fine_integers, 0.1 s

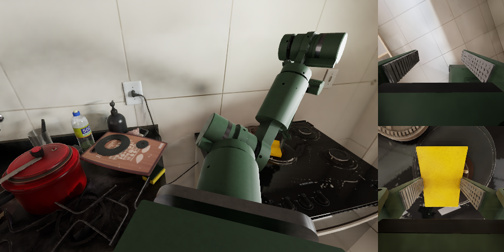R -167 -872 16, 0 0 -100, -100 5 0, 71. L 444 436 3, 28 0 -96, 1 -100 1, 85. Base. Head -76 31. Camera 66 -52 595, 21 -82 -53, -97 -25 1
-16668,-87160,1563,21684,-22707,-31,7113,44412,43599,333,31050,184,4453,8520,0,0,0,-13211,5479

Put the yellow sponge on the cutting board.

-16673,-87082,3637,22196,-22193,78,6818,44417,43586,325,31048,182,4454,8520,-6,-8,4,-13190,5481
